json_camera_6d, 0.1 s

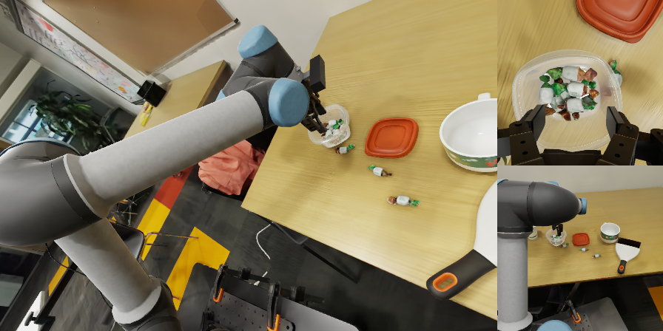R 203 -128 677, 66 45 60, -13 86 -50, 58. Camera 585, -67 -44 -60
{"arm": {"position": [0.203, -0.128, 0.677], "rotation": [0.739, -0.256, -0.623, -0.127, 0.855, -0.503], "gripper": 0.058}}

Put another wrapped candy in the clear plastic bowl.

{"arm": {"position": [0.199, -0.130, 0.671], "rotation": [0.738, -0.257, -0.624, -0.124, 0.857, -0.500], "gripper": 0.059}}
